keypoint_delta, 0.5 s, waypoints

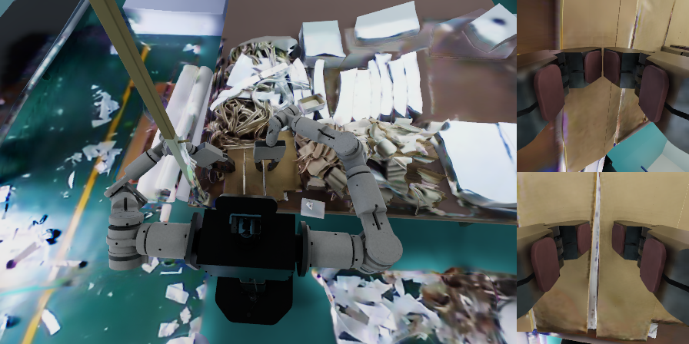R 33 1370 744, -8 100 5, 100 7 6, 37. L -149 1368 737, 62 79 4, 79 -62 5, 15. Camera 1393, 0 88 47, 100 0 0

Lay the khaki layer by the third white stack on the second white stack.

R502506501514501501485499500 L500500500
